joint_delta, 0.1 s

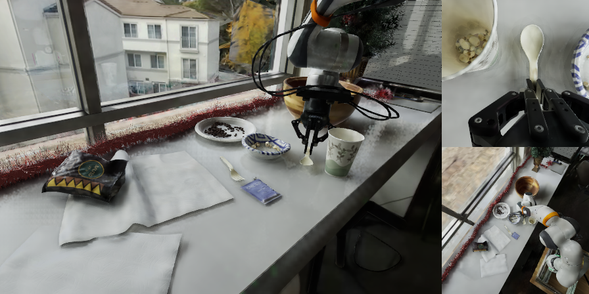R joints -22 42 -13 -100 23 121 17, 499 -282 25, -16 32 -93, 90 44 0, 11. Camera 166 404 384, 65 -62 -45, -68 -73 3

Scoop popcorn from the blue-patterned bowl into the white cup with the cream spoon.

R511438485486487457519489
